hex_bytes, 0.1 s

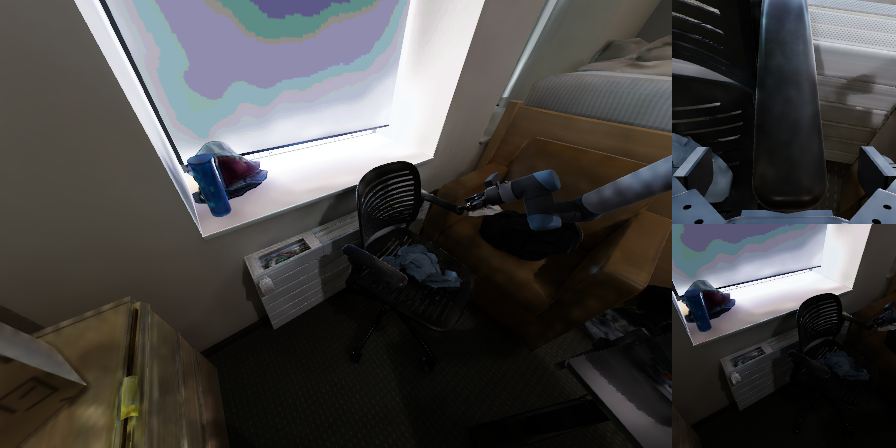R 577 540 767, -48 72 50, 71 -1 70, 85. Camera 488, 1 65 76, 100 -2 0

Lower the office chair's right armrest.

8307A66F782D80D7E3005
